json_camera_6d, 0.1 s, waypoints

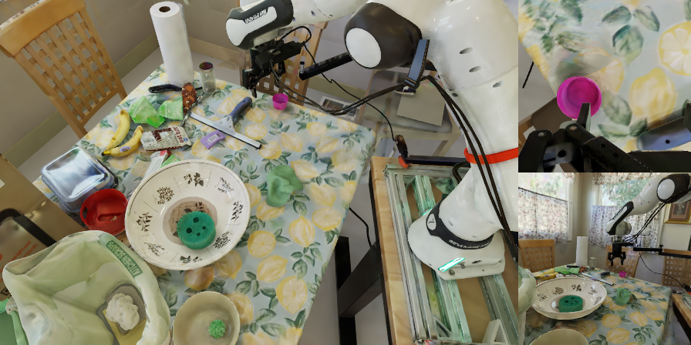R 24 -274 1069, 12 67 74, -84 46 -28, 88. Camera 812, 0 -58 -82
{"arm": {"position": [0.024, -0.274, 1.069], "rotation": [0.527, 0.587, -0.614, -0.842, 0.460, -0.283], "gripper": 0.088}}

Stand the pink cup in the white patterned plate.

{"arm": {"position": [0.054, -0.289, 1.091], "rotation": [0.540, 0.574, -0.616, -0.837, 0.447, -0.316], "gripper": 0.087}}
